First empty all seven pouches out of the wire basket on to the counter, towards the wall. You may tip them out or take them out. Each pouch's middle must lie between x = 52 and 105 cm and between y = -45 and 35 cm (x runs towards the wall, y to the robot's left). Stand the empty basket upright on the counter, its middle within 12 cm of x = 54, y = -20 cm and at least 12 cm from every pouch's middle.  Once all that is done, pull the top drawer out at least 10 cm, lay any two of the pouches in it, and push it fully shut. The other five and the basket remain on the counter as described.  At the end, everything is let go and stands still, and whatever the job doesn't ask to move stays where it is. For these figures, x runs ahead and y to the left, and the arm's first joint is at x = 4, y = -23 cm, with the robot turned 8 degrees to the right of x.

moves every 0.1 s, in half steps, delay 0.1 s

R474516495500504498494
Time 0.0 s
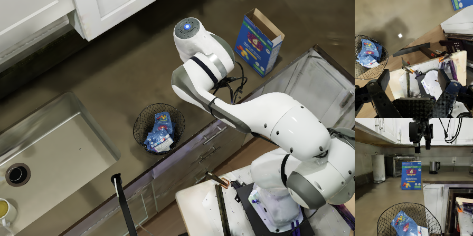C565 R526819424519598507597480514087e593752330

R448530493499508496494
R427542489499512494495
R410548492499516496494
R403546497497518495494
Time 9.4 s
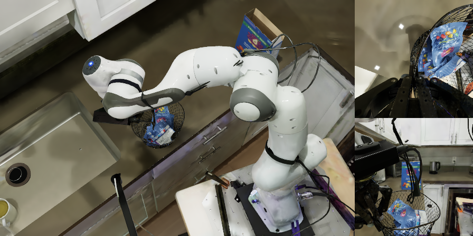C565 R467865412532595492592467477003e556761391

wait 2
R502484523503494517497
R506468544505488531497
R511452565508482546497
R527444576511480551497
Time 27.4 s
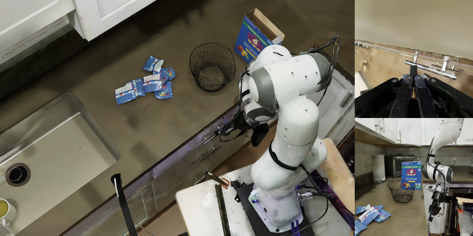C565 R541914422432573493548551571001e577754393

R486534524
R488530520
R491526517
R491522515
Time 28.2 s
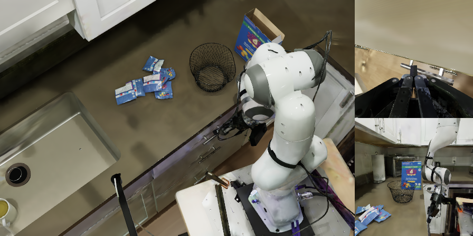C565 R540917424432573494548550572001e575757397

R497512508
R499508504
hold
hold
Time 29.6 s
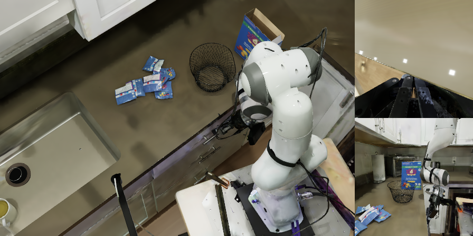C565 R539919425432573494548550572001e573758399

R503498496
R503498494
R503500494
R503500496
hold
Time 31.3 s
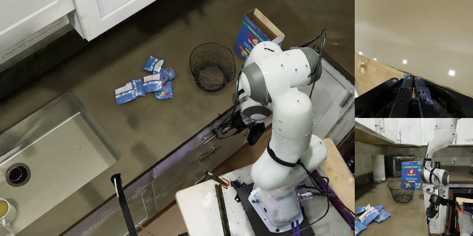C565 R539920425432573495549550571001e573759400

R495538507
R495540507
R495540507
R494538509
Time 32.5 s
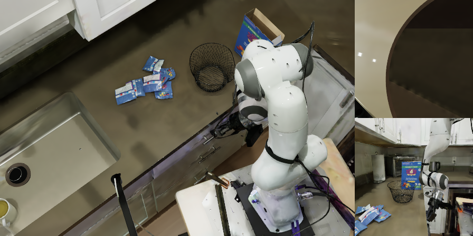C565 R538925427431573496549550572000e570763406

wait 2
R505496493498498498500
R513492484499498496500
R521492473
R529492462497498495500
R544496449495498491500
R554502436492498488500
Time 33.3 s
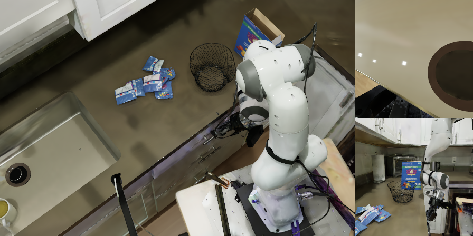C565 R538924425431572496549550571001e571762404

R567508422489496484500
R577510410485496479500
R584510405485496479500
R584510405485496479500
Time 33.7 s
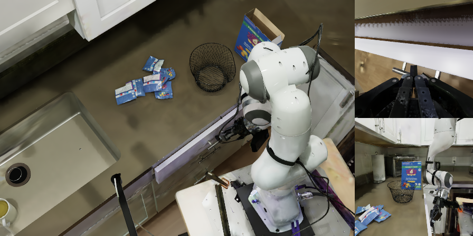C565 R544923419434575495551550570001e573760402

R569510423487498483500
R562508434490498486500
R555508443492498486500
R549506450494496489500
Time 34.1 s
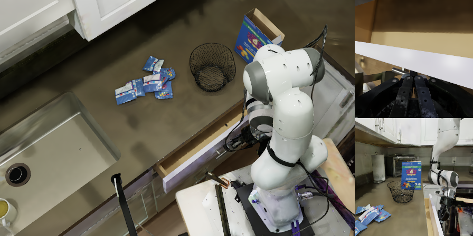C565 R551923409438578492555550567001e575758399

R544506459495496491500
R541506463495496491500
R538506466495496491500
R536506468497494491500
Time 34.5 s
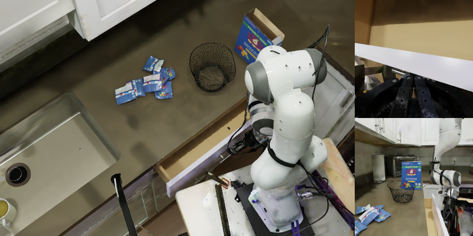C565 R555924405440579491556550566001e576757399

R536506470497494491500
R536506470497494493500
R536506468497496493500
R536506470497496493500
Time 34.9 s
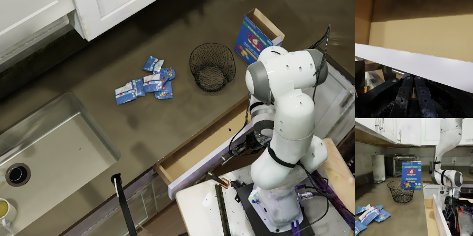C565 R556924403441580490556550566001e577757398

R533506473497496493500
R528506479497496493500
R525506482497494493500
R525506484497494493500
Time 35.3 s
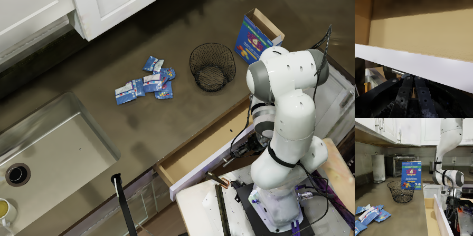C565 R558924401441580490557550565001e577757398

R523506484497494493500
R523506486497496493500
R520504489499498494500
R513504494
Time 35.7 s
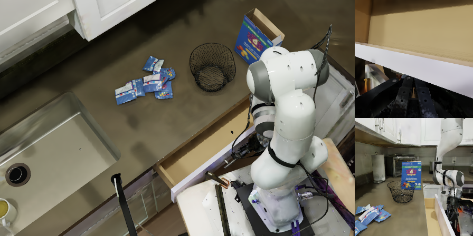C565 R560924400443581488556549566001e577757398

R506502499
hold
R499500504
R499500504
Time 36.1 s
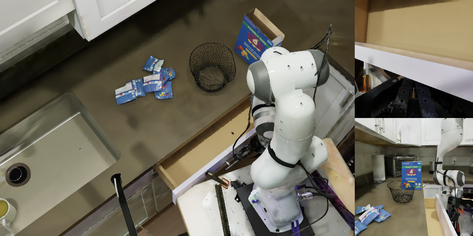C565 R561924399444582488557549566001e578757398

R504472503486496508500
R510444500473492517500
R516408501460494517500
R515382507454500516500
R500358520458506509500
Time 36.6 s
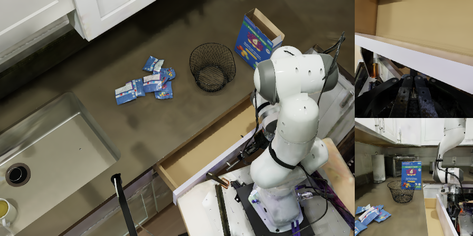C565 R566917396442576470549562562001e585753390

R485340528461508501500
R452344550474510487500
R425356566486510477500
R408384561497508473500
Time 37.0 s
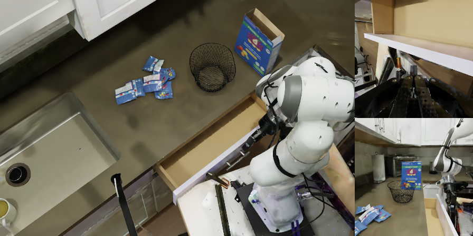C565 R565898403445574461554567551001e595747369

R400408547503504472500
R401428533503502472500
R427454520502502480500
R429464522504502478500
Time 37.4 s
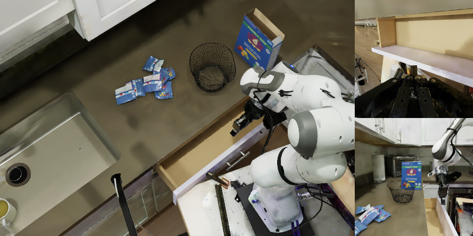C565 R554887409453581464561559553001e598747352

R424470525506502477500
R412468529509502473500
R421472521506502479500
R415472520507500481500
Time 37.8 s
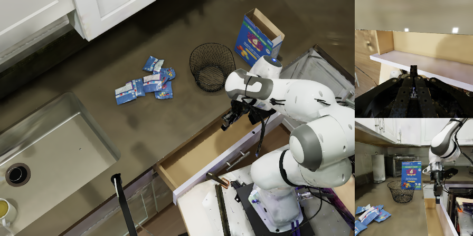C565 R545883413463588470567548556001e598747348

R413474519510498479500
R405472522510496477500
R393476518512488478514
R388482515514482478511
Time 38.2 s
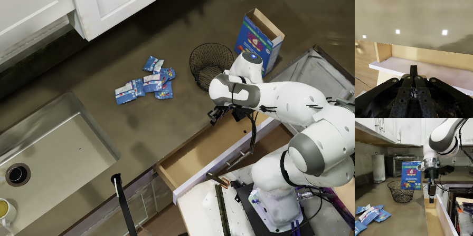C565 R533879418473594478570535562003e595747347

R397492510509482481508
R395498508509478483510
R391502507509472483510
R402504505508474487511
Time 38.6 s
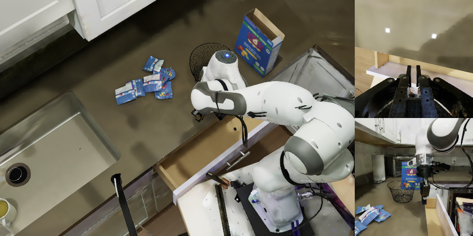C565 R522876420482597485565524572016e592747349

R394506504508472487513
R390506503508470487510
R400508501506474487507
R394510504506472489510
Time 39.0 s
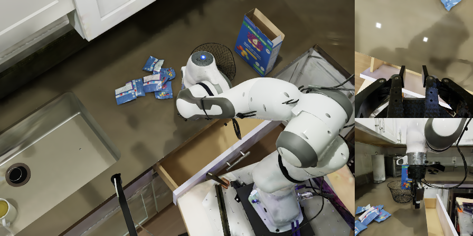C565 R509875422491599492552511585033e585746356

R391512509506470489511
R403512507504474491509
R400516515501472492509
R397518520501468492509
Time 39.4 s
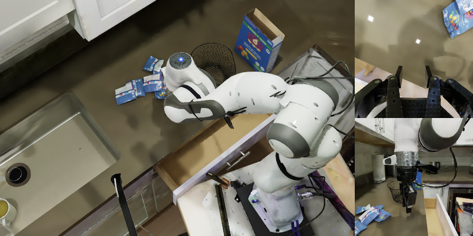C565 R498875426496600498538503593046e579747363

R410518517499472494506
R405522522497468495509
R402524527495462495509
R415522523492466497509
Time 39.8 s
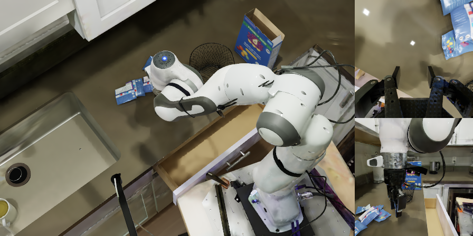C565 R489875430497600502524499597056e574749370

R412526527493464495511
R409528531493460495508
R421524525491464492506
R416524526491462492508
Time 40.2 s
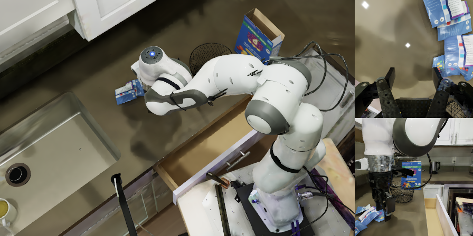C565 R479877437497600503505497600070e568752380

R412524529491460492508
R421522523491466492508
R416524526491466492509
R416526526491464492509
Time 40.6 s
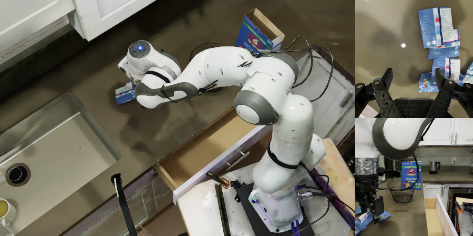C565 R468879445497600504485496599079e561757389

R421524523491468492509
R424524519491478492500
R430524514491488492500
R437522509491492494500
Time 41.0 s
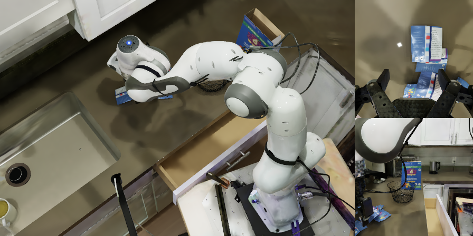C565 R461880450497600504473495596088e556762395

R444520504491496494500
R453520502491496494500
R462518497491498492500
R466516496491498492500
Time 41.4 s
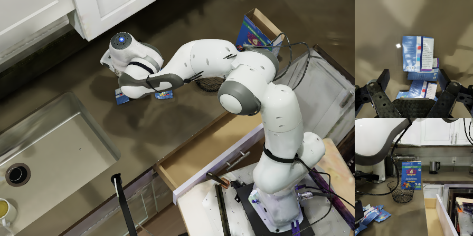C565 R454882453497600503470496595088e552767399

R468516494493498493500
R468514494493498493500
R469516492493498493500
R475514490493500493500
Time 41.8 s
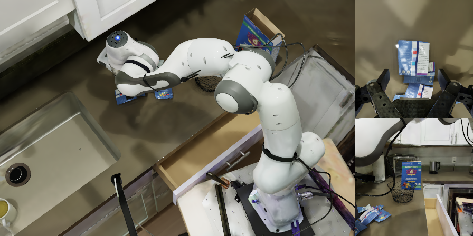C565 R452882455497600503470496595088e551769400

R482514489493500493500
R486514485493500493500
R489512484493500493500
R491512484493500493500
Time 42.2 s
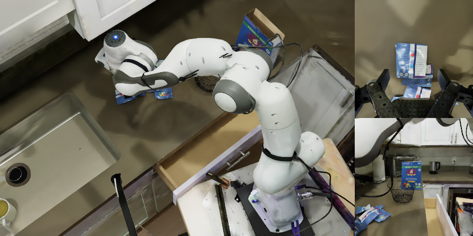C565 R450883455497600503469496595088e549771401

R491512484493500493500
R490512486493500495500
R492508490
R495504495
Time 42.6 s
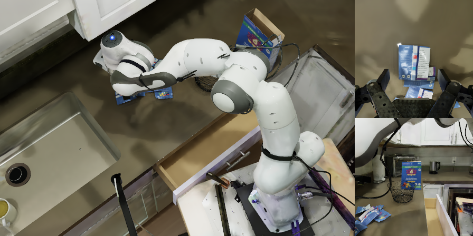C565 R449884454500600501468499595088e548772402

hold
hold
R503496496
R503498496
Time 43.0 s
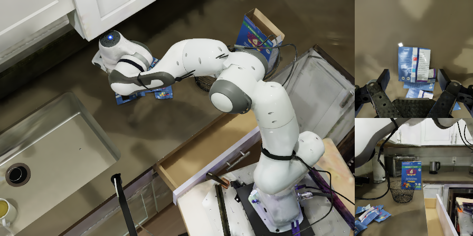C565 R449884454500600500469500595088e547773402

R503498496
R505498497
R504498499
R504498499
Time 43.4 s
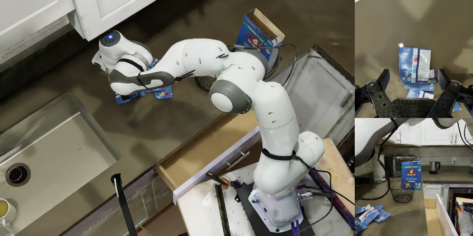C565 R448884454500600500469500595088e547773402

R504498499
R504498499
R504498499
R504498499
R504498499
R504498499
R504498499
R504500499
R504500499
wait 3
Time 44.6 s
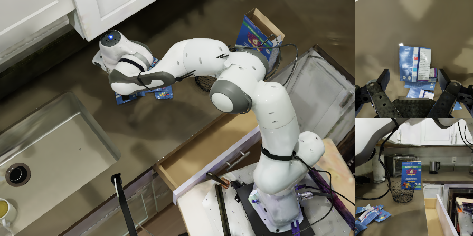C565 R449884453500600500469501595088e547773402

hold
hold
R502524498
R505548497
R502560498
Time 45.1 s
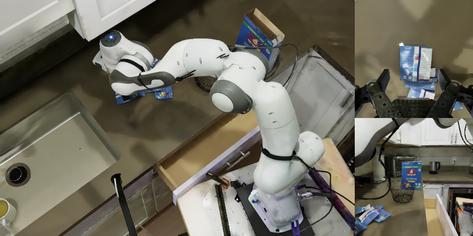C565 R450885453501600499469501595088e547773402

R498566502
R491558506
R486548508
R484534509
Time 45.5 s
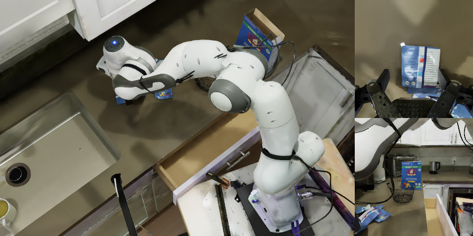C565 R452893452501600498469503595088e547774403

R484524509506500503500
R486518512506500501460
R486514512506500501460
R486514512506500501460
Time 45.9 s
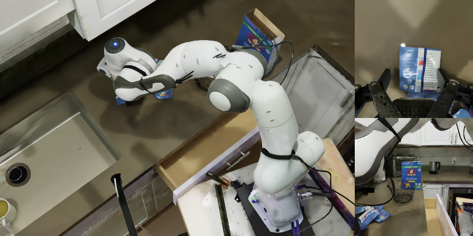C565 R452894452501600498470503595074e546775404

R486514510506500501460
R486514510506498501460
R486514508506500501460
R489512506504502501460
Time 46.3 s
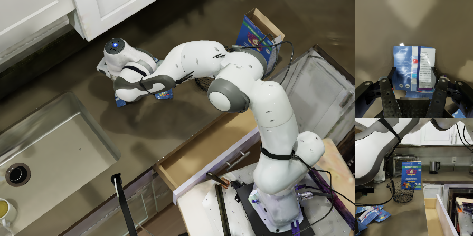C565 R451894452501600499468501595064e546775404

R491512505502502500460
R493510505
R493510503
R493510503
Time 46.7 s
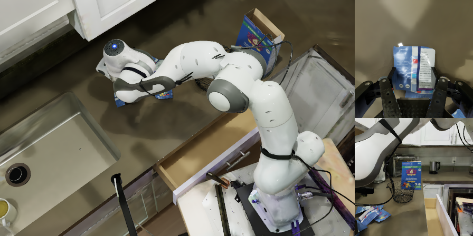C565 R451895452500600501469500595064e546775404

R493510503
R493490503
R493470503
R493446503
R496422501
R500418498
R508422491
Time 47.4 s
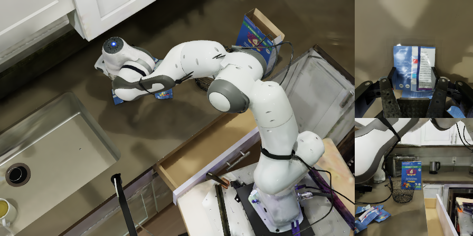C565 R449891454499600502469498595064e546775403

R511440486494500497490
R513458484492500497490
R513472484492500497490
R513476484492500497490
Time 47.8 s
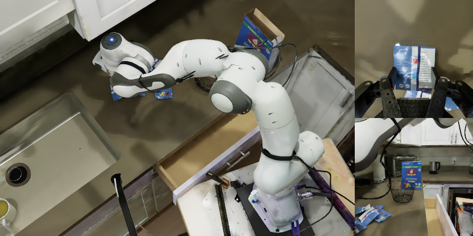C565 R448885455499600503469496595064e547773402

R511478484492500497490
R511478484492500497490
R508478487494500499490
R507480493
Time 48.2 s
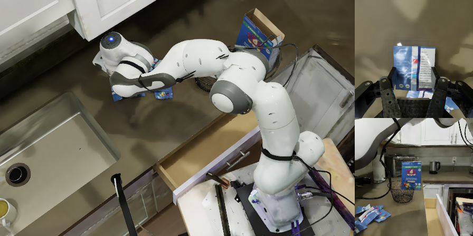C565 R449884453500600502470499595064e548772402

R505488497
R504496499
R502504498
R502506498
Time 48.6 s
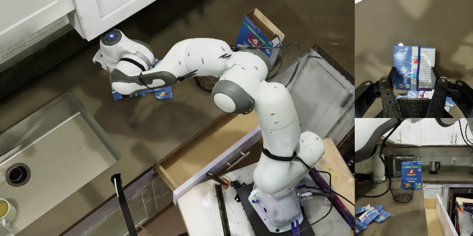C565 R450881453500600500470500595064e549771401

R500506498
R500506498
R500506498
R500504500
hold
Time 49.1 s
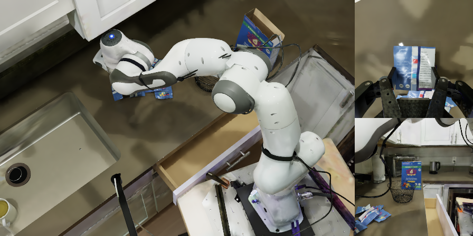C565 R450882453500600500469500595064e549771401

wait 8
R517490487505514505490
R537478474511530508490
R560466460515544509490
R578456449517550509490
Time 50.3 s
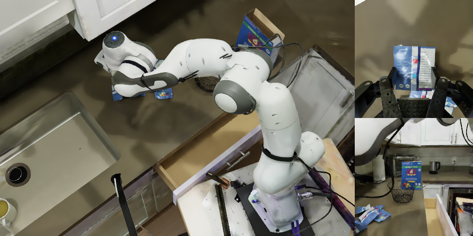C565 R451882451496600503478497598064e551768398

R589454445515554505490
R595460444511558504490
R597472444508558501490
R593482443506560499490
